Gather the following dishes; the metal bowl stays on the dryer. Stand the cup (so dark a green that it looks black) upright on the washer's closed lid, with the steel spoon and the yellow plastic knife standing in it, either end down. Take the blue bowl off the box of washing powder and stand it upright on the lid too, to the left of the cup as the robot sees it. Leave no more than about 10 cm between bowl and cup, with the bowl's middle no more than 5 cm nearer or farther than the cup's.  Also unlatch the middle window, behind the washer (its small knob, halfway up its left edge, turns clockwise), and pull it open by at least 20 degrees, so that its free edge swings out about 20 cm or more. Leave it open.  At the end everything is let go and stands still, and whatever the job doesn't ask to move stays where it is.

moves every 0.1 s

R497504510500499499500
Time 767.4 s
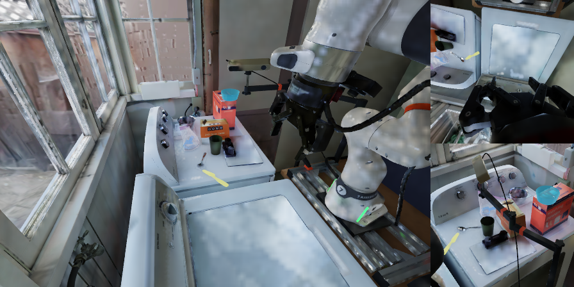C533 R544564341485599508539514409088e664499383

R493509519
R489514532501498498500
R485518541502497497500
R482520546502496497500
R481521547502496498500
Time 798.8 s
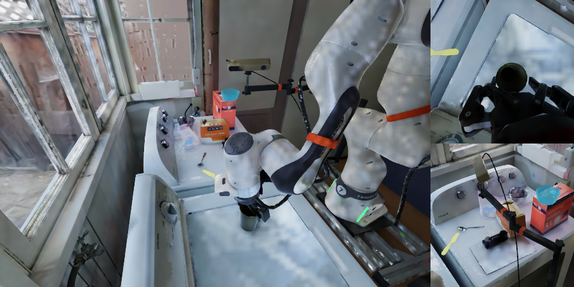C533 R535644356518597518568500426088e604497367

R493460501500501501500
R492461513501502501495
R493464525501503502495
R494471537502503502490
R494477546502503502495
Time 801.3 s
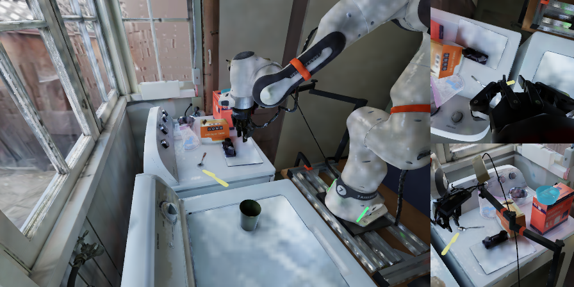C533 R533610429507599516549510413040e629492383

R493484562507502501500
R492485563507502501500
R491486563507503501500
R491488564507503500500
R490490564507503500500
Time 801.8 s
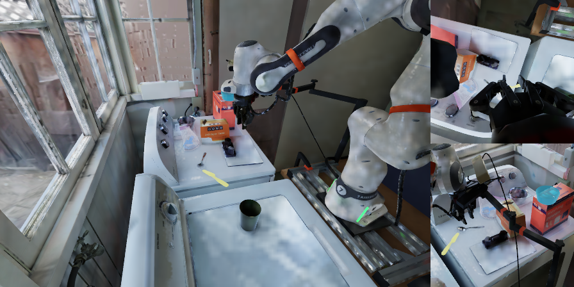C533 R534604444503599517545514412040e629492384

R489491564506503500500
R488491563505504500500
R487491563505504500500
R487491563505504500500
R487491563505504500500
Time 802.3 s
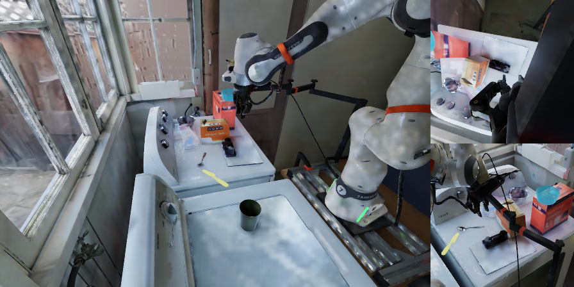C533 R534599464500598519541517410040e624493386

R488492563505504500500
R488492563505504500500
R488492563504504499500
R488491564504504499500
R489491564504504499500
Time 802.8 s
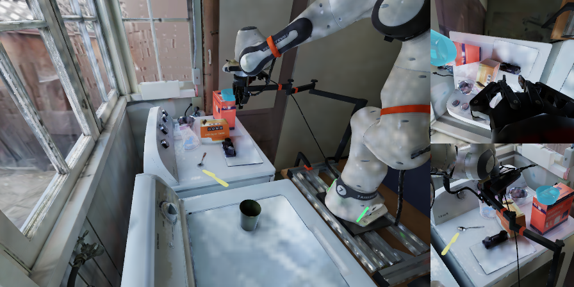C533 R533594479497598520536519409040e617494388

R490492563504504498500
R491493562504504498500
R491493561504504498500
R491493561503504497500
R492494561503504497500
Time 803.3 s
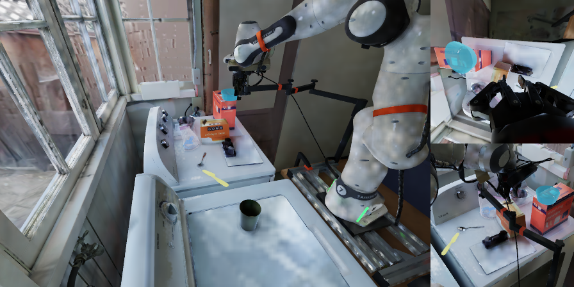C533 R532589499494597522530523408040e607498393

R491495561503504497500
R491497561502504497500
R490499561502504498500
R490501560502504498500
R489505547502503497500
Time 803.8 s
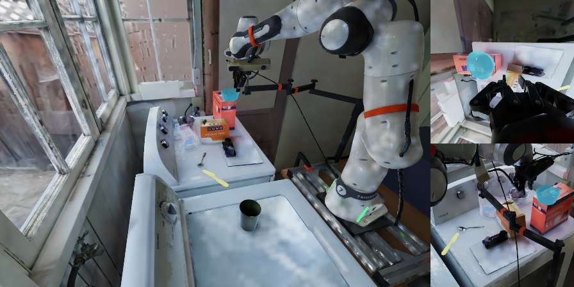C533 R532584517492597524525525406040e598504400

R489508542501502496500
R488510537501501497500
R489510535500501497500
R491511532500501497500
R492515528500501497500
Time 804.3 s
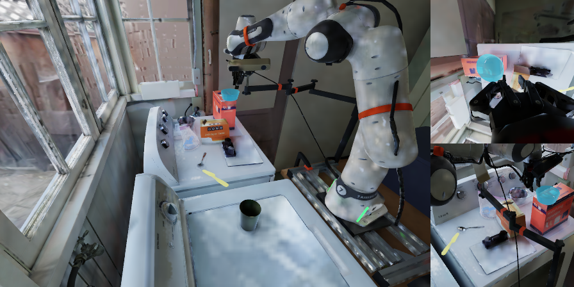C533 R532583527492597524522526406040e593509406

R491518524501501497500
R491520520500501497500
R491520518
R491519518
R492519518
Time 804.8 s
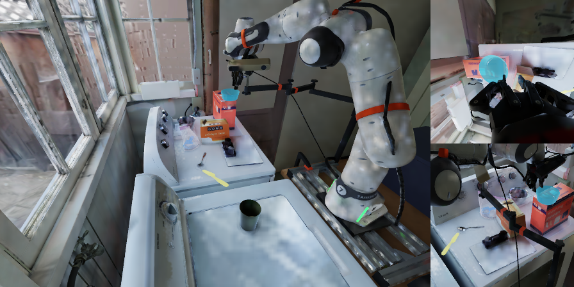C533 R531585531492597525521526406040e591512409

R493519517
R493518514
R493516512
R493514510
R493513509
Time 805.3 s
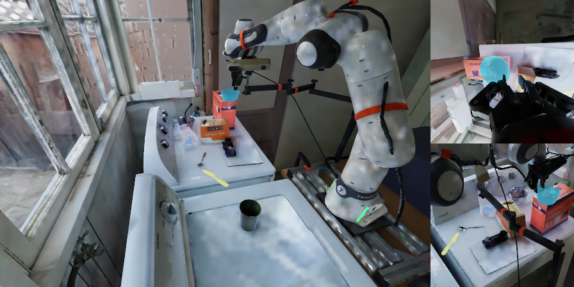C533 R531587533492597525521526406040e590513410

R494513509
R494514509
R494513509
R495510508
R496505505
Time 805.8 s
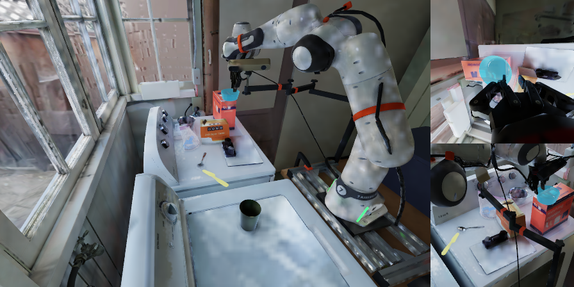C533 R530591535495597524522525406040e588516412

R497500502
R499496499
R501495498
R502496498
R502498497
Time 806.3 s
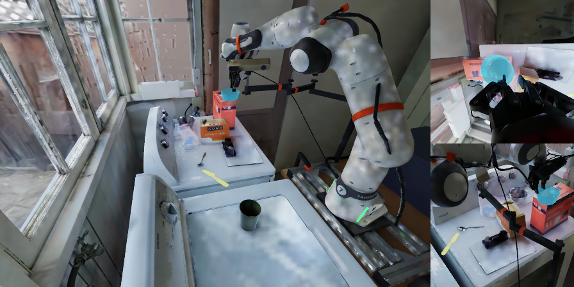C533 R529590536495597525523525406040e587517413

R502499497
R501499496
R501499496
R501499496
R501499496
R501500496
R501500497
R501501497
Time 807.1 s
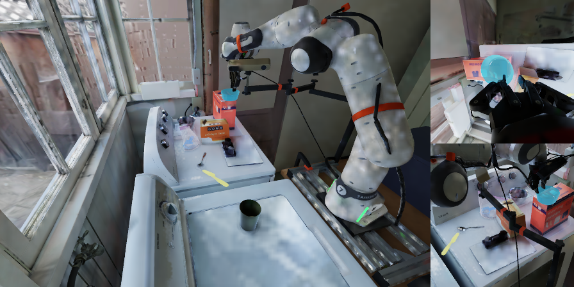C533 R529590535495597525522525406040e587517413

R501502497
R500501498
R499501498
hold
hold
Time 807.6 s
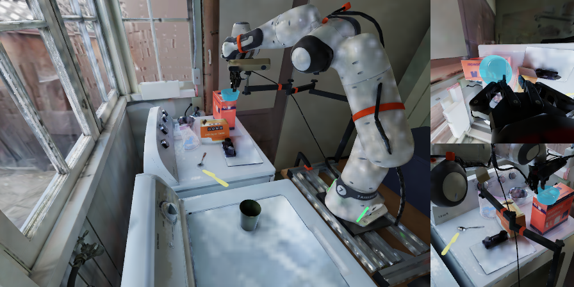C533 R529590534495597524522524406040e588517413

hold
R500500502
R500500503
R500500503
R499508502
R498516501
R497525501
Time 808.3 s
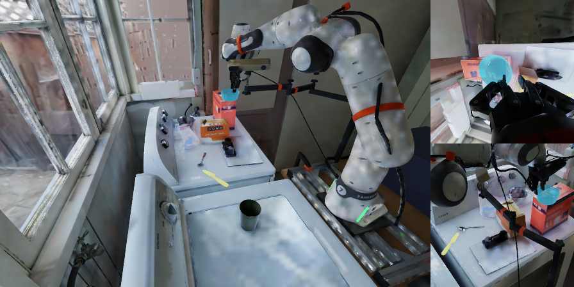C533 R529592534494597524522525406040e587517413

R495530501
R495529504
R496527507
R496522509
R496518510
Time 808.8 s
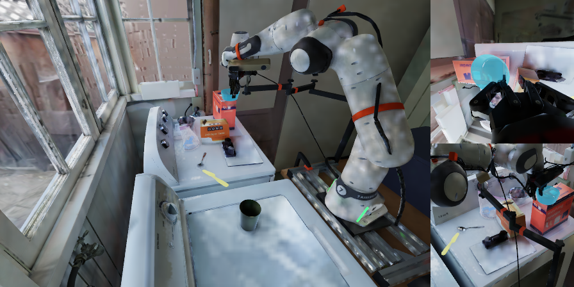C533 R529600533495597524522525406040e586518413

R496513510
R497510510
R497508509501500501460
R497507509501500501460
R497506509501500501462
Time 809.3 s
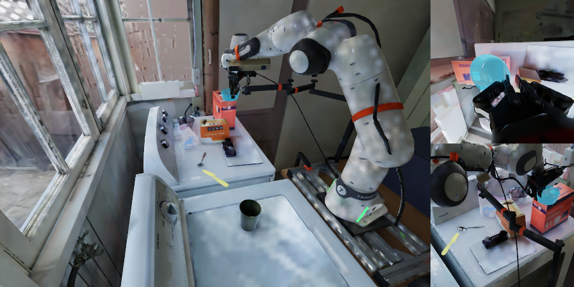C533 R528602534494597525522525406023e586518413

R498506508501500500477
R498506507500500500493
R498506507
R498506507
R499506506
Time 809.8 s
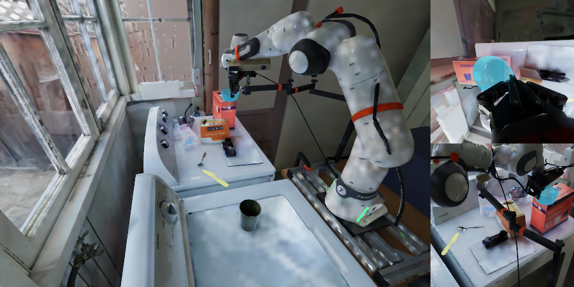C533 R528602535494597525521526406004e586519413

R499506505
R499506503
R499506503
R499506502
R500499501
R501492499
R502481499
R502470498
R503460498
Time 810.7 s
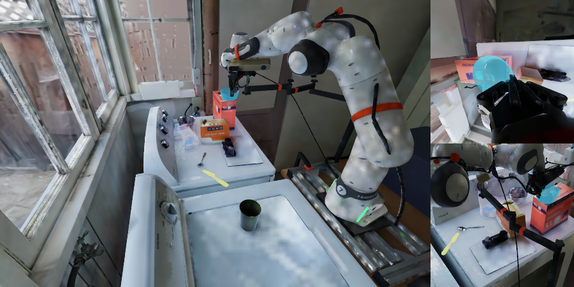C533 R527600536493596526521526406004e586519414

R504453496
R506461495
R507472495
R508483495
R508489495
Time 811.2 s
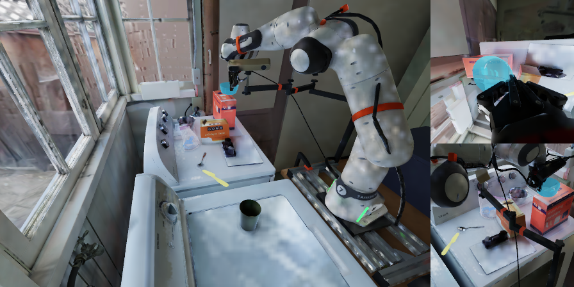C533 R526591536492596525521527406004e587518414

R508490495500500497497
R508490496500500497497
R508490496
R506491496
R503494497
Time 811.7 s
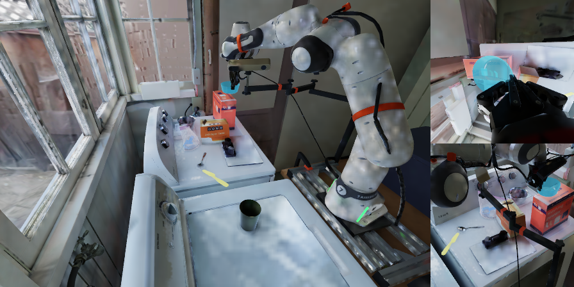C533 R528589535494597525522526406004e588517413

R501497498
hold
R499503499
R499503499
R499503499
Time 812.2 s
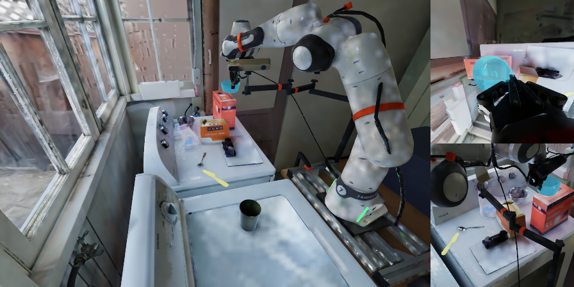C533 R528588535494597525522526406004e588516413

R500503500
R501503500
R501502501
hold
hold
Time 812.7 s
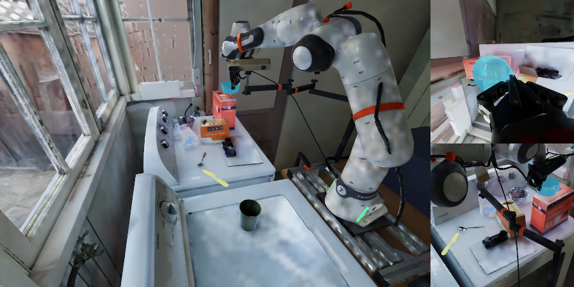C533 R528589534494597525522525406004e588516413

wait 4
R500502490
R501503478
R502505463
R504504451
R505502446
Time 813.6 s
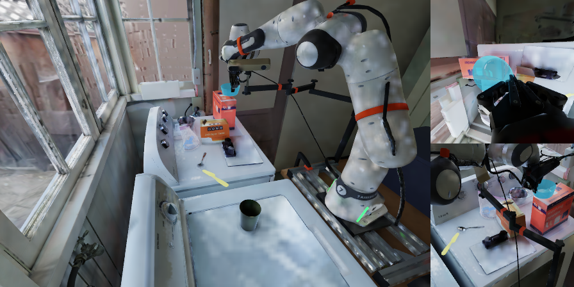C533 R528591527496596527522527406004e589512407

R507501443
R509502442498500503497
R509502443498500503497
R509502443
R508502443
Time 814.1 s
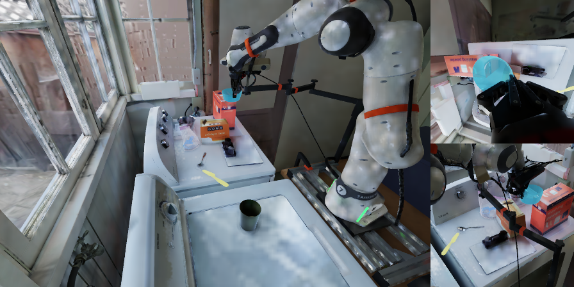C533 R529594509496597526522526406004e598503397

R508501444
R507501444
R507500445
R507500446
R507499446500499503497
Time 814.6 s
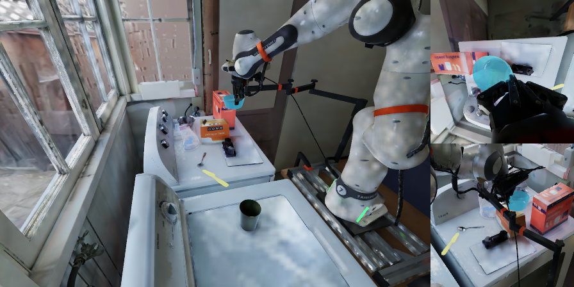C533 R531597490497597526522526406004e609497390

R507498446500499503497
R506497446499499503497
R505497446499499504497
R505496448500500504497
R505496449500500504497
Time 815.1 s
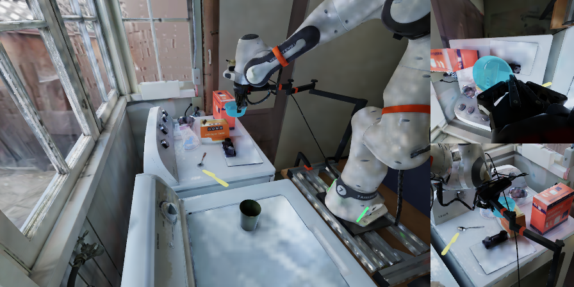C533 R533600471497597525522525406003e621493386

R506496449500500503497
R506496449500500503497
R506496451500500503497
R506496451
R507496451
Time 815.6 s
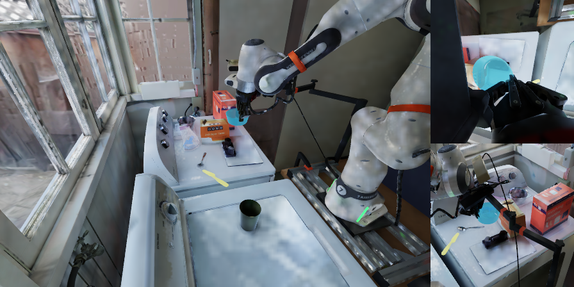C533 R534602453496597525523525406003e631492383

R507495452
R508495452
R508495452
R508495453
R509494454
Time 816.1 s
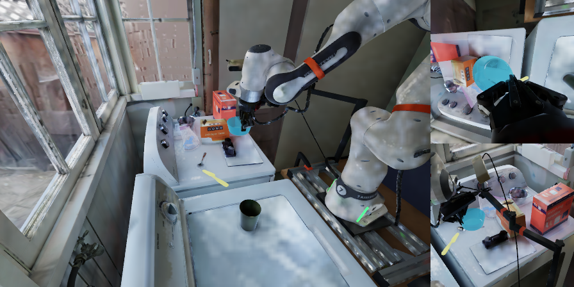C533 R534605434495597524523525406003e638492380

R509494454
R510494455
R510494455
R510494455
R510494456
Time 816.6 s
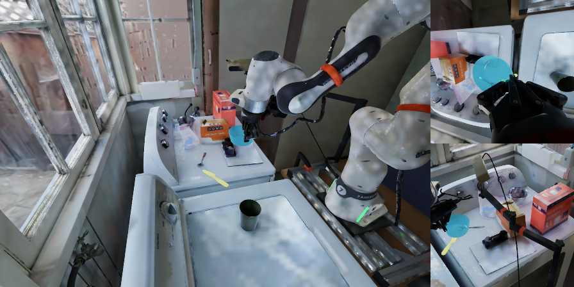C533 R536607415494597524523525406003e644493378

R510494456
R509495455
R509495455
R509495454
R509495453
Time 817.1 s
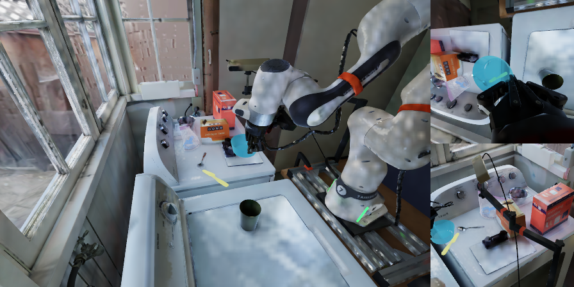C533 R537610398494596527524527407003e647493377

R509495452
R508496451498503500497
R508496451498503500497
R508496451498503500497
R508497451498502500497
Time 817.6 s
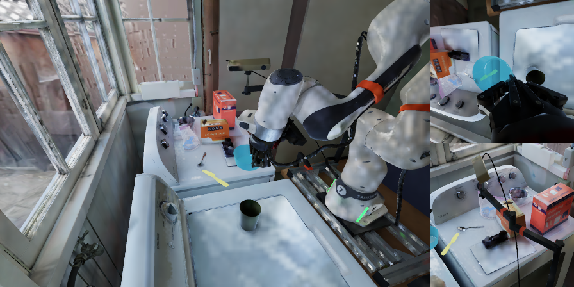C533 R539611382493596527524528407003e648493376

R508497451498502500497
R508498451498503500497
R507499451498503499497
R506500450498503499497
R505501450498503498497
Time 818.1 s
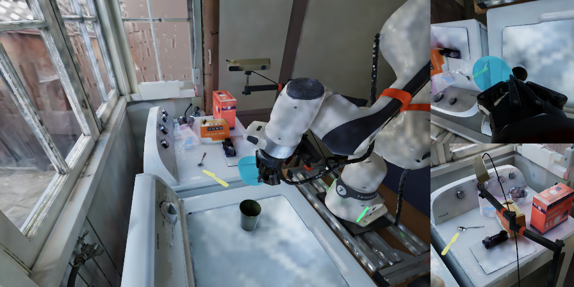C533 R542613363491596527523528407003e648493375

R504503449498503498497
R502505448498503497497
R500505447498503497497
R498506446498503497497
R498508445498503497497
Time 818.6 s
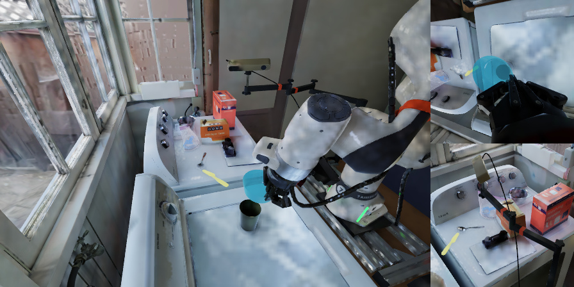C533 R544615348490596527523529407003e645493373

R498509445498503496497
R498513445497503496497
R498516445497503496497
R498519445497503496497
R497524446497503497497
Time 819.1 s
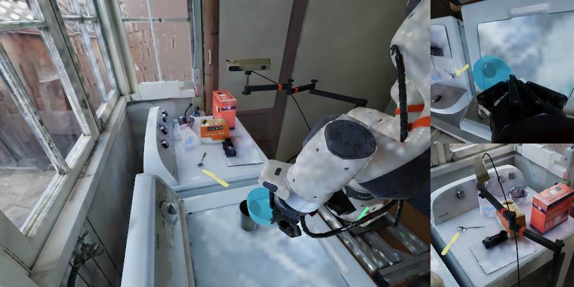C533 R546620331491596527523529407003e635492368

R496528448497502497497
R495531452498502497497
R493536459
R492540464
R492543467
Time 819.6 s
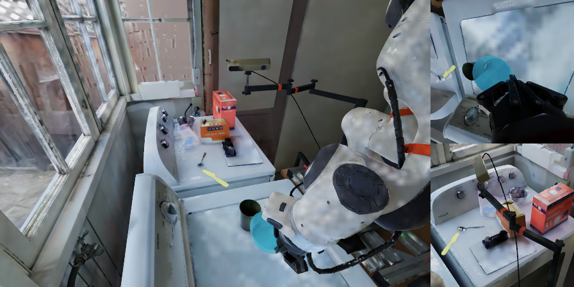C533 R547631317493596526522527406003e621493362

R492545474
R491542479
R491538484
R490531487
R490521489
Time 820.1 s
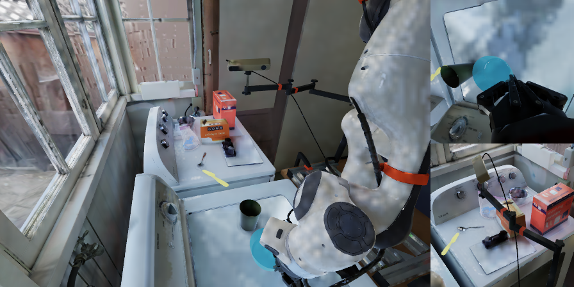C533 R548648313494596526523527406003e605498357

R489516491
R489513491
R490512492
R490512492
R491512492
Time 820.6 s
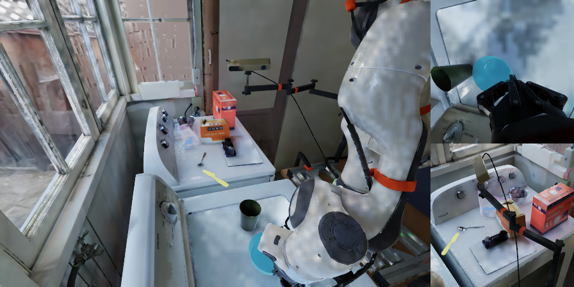C533 R548652312494596526523527406003e600500356

R490512492
R490512493
R490510493
R490507493
R490504492
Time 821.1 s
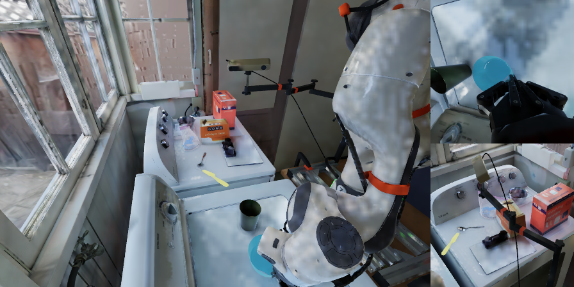C533 R547655312494596526523527406004e597502355

R491504493
R491504493
R493504494
R495504496
R498504498
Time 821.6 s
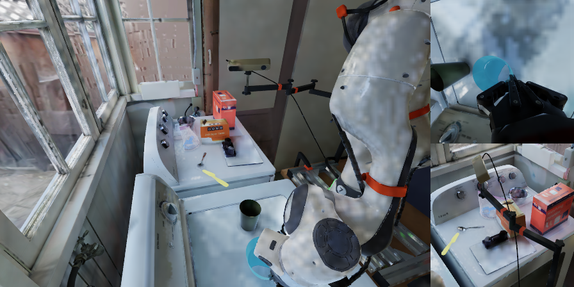C533 R545655310493597525522526406004e596502354

R500504500
R501504500
R501504501
R501504501500500499528
R501504501500500499528
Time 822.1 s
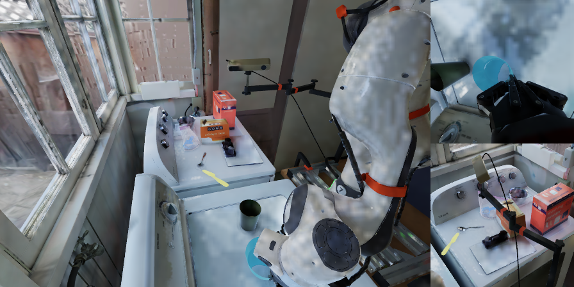C533 R545655310494597525522526406010e596503354

R501504501500500499528
R500502500500500500516
hold
R498497500
R499496500
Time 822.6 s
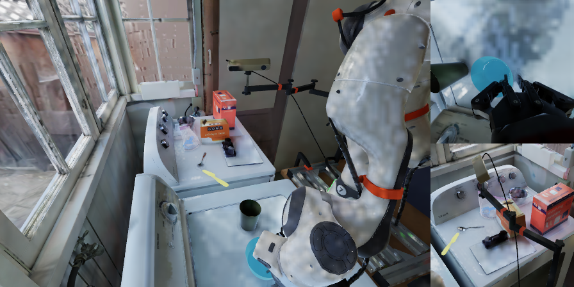C533 R545657310494597525522526406031e595503354

R500497501
R500497501
R501497501
R501497501
R501497501
R501488499
R502478496
R498467498500502501500
R496459501500504501500
R488462513500507501500
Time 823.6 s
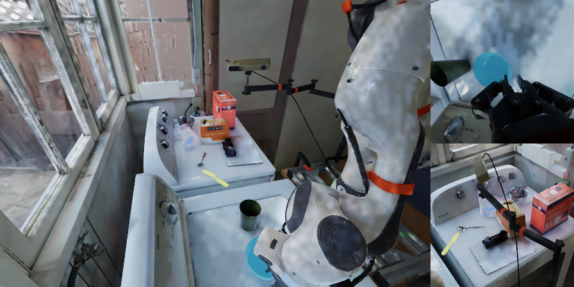C533 R543650308491597525518526405031e599501355

R481469523500508501500
R476480532499509501500
R474489536499510500500
R474495537498510500505
R473498535498510501505
